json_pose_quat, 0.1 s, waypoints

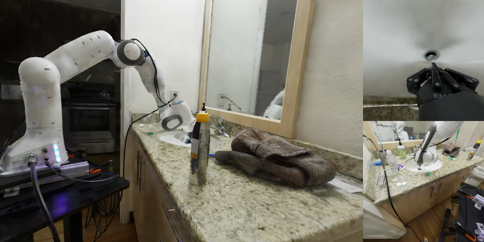R 686 -323 -97, 48 -24 -84, 46 89 0, 0. Camera -241 -822 242, 80 58 -15, 59 -80 5
{"arm": {"position": [0.686, -0.323, -0.097], "rotation": [0.271, 0.226, 0.933, -0.064], "gripper": 0.000}}

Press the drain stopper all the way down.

{"arm": {"position": [0.695, -0.330, -0.117], "rotation": [0.266, 0.226, 0.935, -0.064]}}
